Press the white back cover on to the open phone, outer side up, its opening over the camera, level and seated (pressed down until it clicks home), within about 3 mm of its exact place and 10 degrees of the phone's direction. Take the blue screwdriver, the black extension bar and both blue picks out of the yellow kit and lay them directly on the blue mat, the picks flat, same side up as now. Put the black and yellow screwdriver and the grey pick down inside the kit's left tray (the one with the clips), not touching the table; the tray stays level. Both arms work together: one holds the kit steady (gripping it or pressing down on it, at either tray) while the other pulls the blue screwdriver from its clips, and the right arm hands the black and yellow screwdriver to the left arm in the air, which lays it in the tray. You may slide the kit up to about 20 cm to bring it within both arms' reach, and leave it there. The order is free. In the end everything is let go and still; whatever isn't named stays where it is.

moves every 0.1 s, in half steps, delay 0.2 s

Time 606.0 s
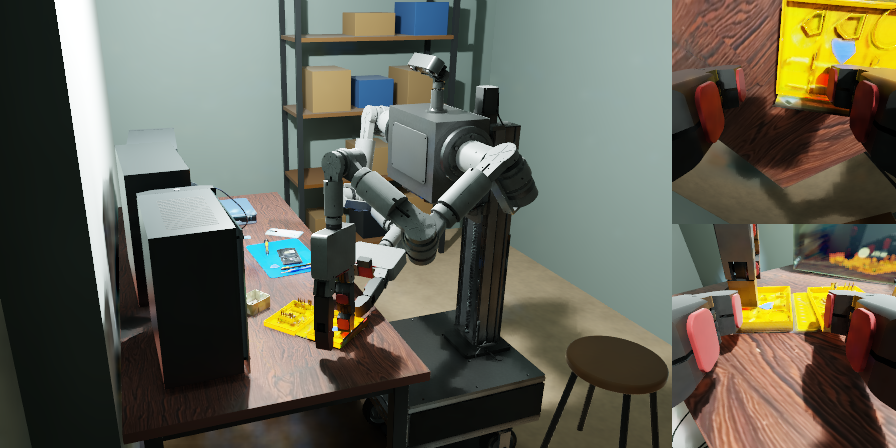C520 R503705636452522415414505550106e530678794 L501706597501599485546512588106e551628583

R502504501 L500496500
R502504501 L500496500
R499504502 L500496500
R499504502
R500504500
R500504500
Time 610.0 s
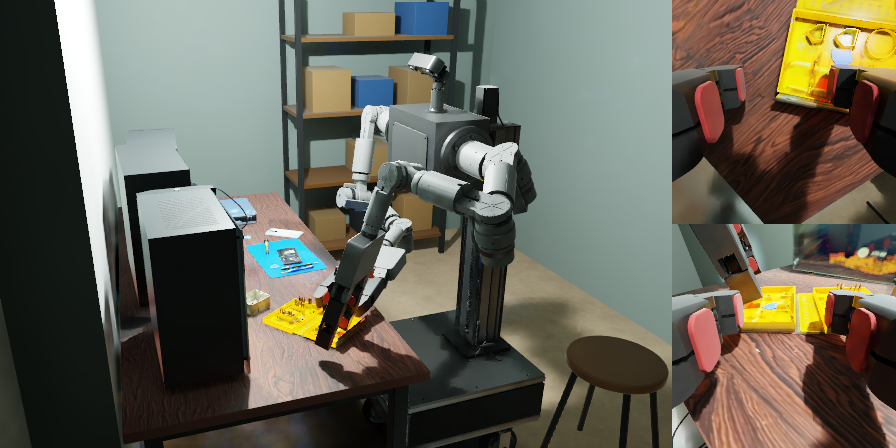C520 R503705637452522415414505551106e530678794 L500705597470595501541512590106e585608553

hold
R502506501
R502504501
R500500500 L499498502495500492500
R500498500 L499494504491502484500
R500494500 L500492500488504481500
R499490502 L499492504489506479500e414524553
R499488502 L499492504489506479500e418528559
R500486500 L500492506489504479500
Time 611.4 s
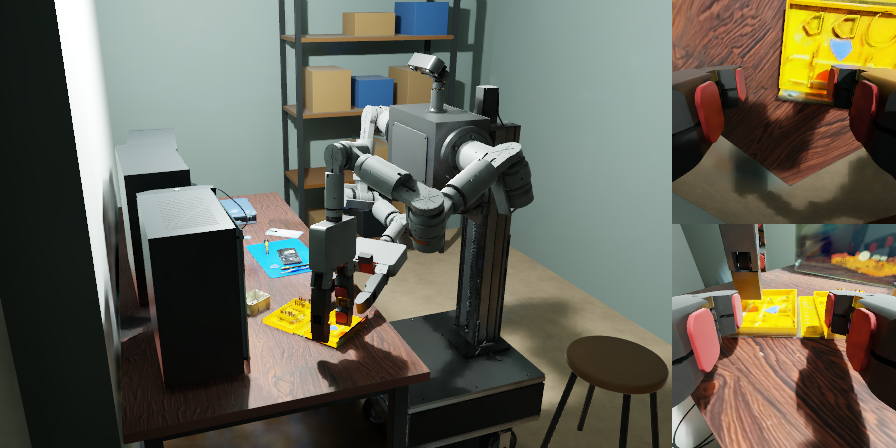C520 R504702636452524415413504550106e531678794 L499702598499599486550513586106e553611575

R503498474499496497500 Le496532511
R503498475 Le494542515
R503500480500498500500
R502498484
R502500484500498500500 Le495540519
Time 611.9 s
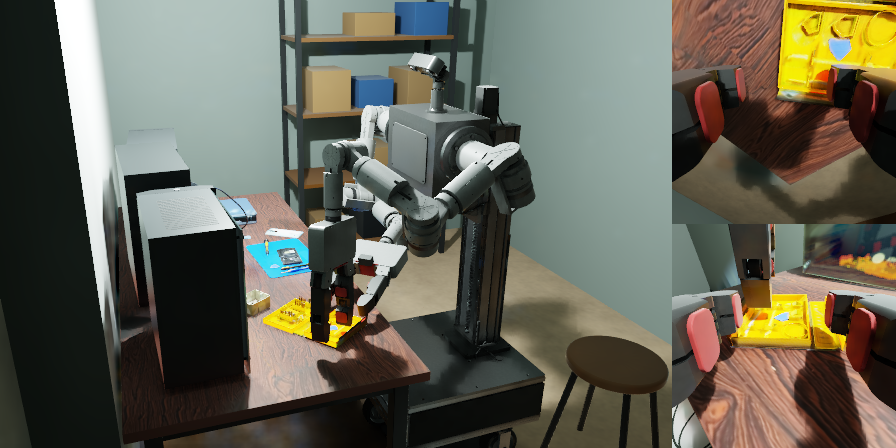C520 R505701630455524414412505548106e531677790 L499702598500599485550513585106e551616578

R502500484 Le493550525
R503500486500498500500e513502499 L502504501
R502498488e513502500 L503502499
R502500490500498500500
R502500490 Le496530518
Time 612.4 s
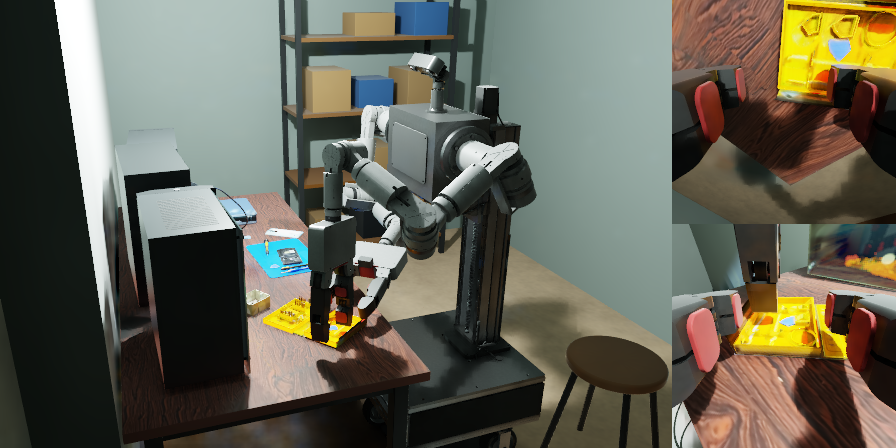C520 R505701626456524413412505546106e532676787 L499702598500599485551513585106e550621581

R500502489 Le496528518
R501500492500498500500
R500500494
R500500494
R500500494
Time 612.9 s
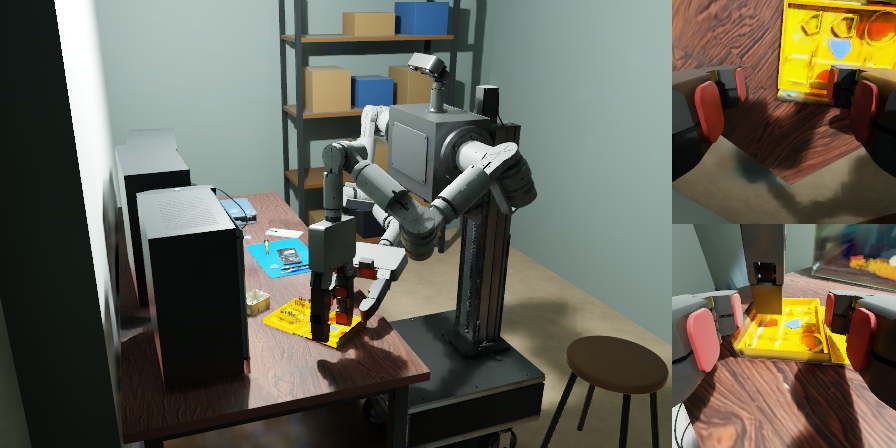C520 R506701623458524413411505545106e532675786 L499702598500599485550513585106e550624582

R500500494e513502500
R502500494e514504503
R501502496501498498500
R500502496
R500502496
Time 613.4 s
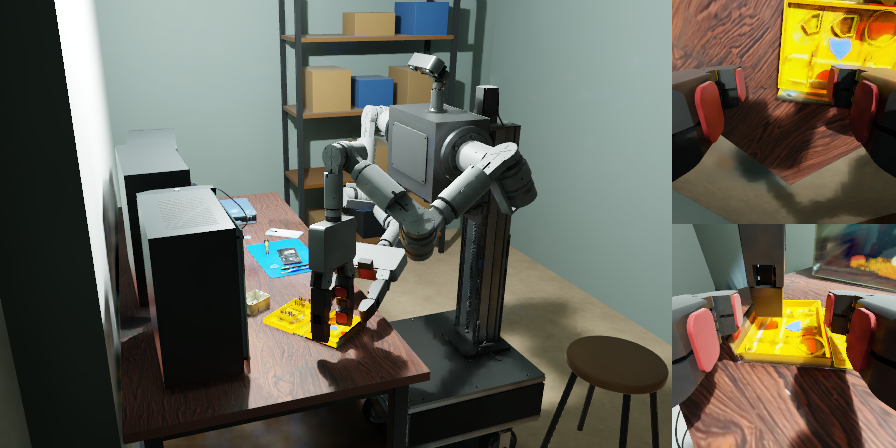C520 R506701622458524413411505545106e534675785 L499702598500599485550513585106e550625583

R501500496
R501500496
R500502496
R500500494
R500500494
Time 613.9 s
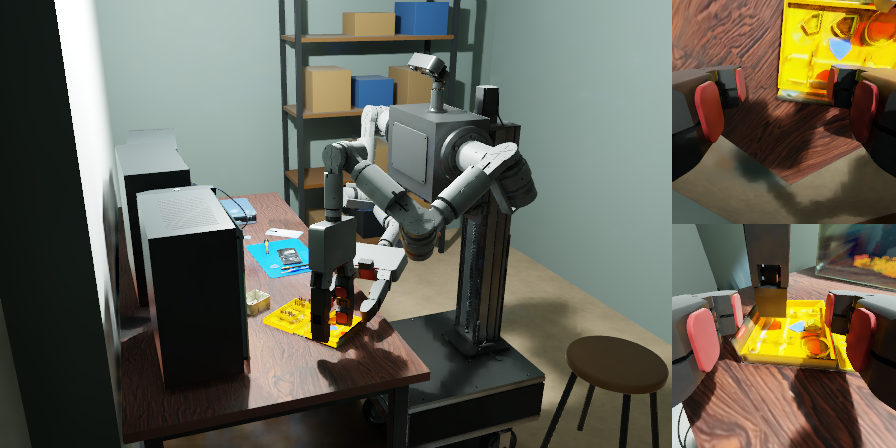C520 R506701621459524412410506544106e534675784 L499702598500599485550513585106e550625583

hold
hold
hold
hold
hold
hold
